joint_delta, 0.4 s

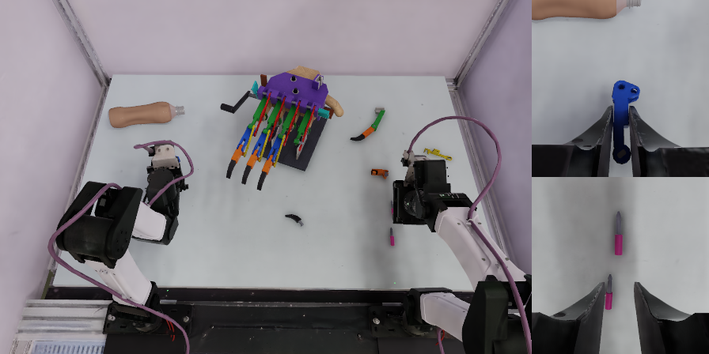R joints 1 66 36 -31 1 2, 245 -301 64, 50 0 -86, 0 -100 0, 29. L joints -8 98 19 64 -18 -3, 387 295 58, 96 15 -24, 16 -99 -1, 14. Camera -174 18 958, 51 2 -86, 2 -100 -1

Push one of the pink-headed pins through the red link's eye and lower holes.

R500500500500500500501 L501505498504502500486
